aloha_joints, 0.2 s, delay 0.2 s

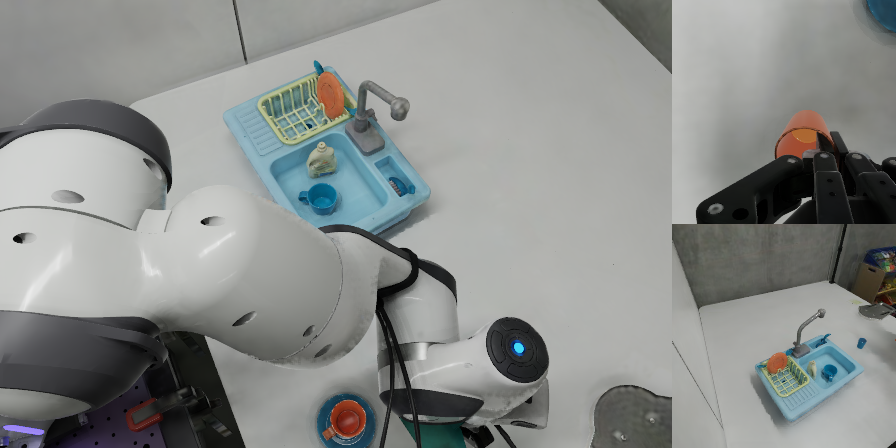R joints -27 46 -2 -102 -2 146 -31, 560 -302 93, -4 0 -100, -10 100 0, 6. Camera 336 -362 984, 22 43 -87, 89 -45 0
[-0.469, 0.803, -0.030, -1.785, -0.032, 2.550, -0.540, 0.06]

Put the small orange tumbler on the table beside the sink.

[-0.488, 0.886, -0.018, -1.724, -0.015, 2.605, -0.562, 0.00]
